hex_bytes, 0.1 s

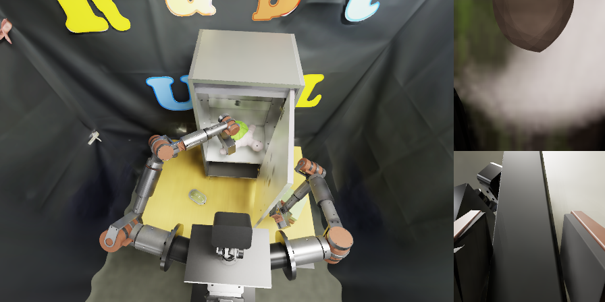R 229 913 221, -51 -85 -11, -27 3 96, 31. L 16 980 594, 6 100 2, 46 -1 -89, 37. Camera 1396, 2 86 51, 100 -2 0

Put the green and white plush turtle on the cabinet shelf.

800800800800800800A7D83F7CE8328198177B0A28
